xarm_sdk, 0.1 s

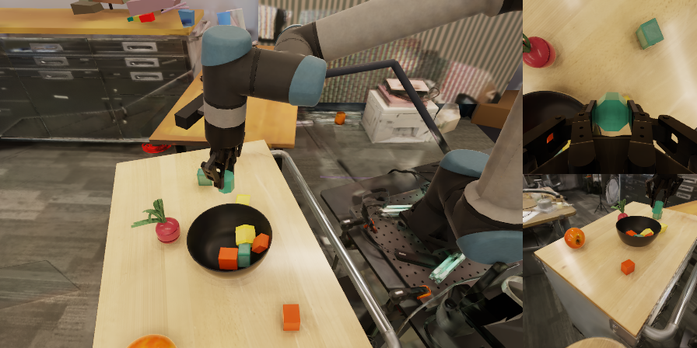R 538 -134 119, 7 -10 -99, -67 -74 3, 35. Camera 604 360 547, -22 -73 -65, -96 29 0
arm.set_servo_cartesian([538.2, -134.0, 118.8, 178.4, -6.9, -42.2])
arm.set_gripper_position(349)

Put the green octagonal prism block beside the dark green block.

arm.set_servo_cartesian([520.3, -200.1, 99.4, 179.8, -4.6, -37.8])
arm.set_gripper_position(0)
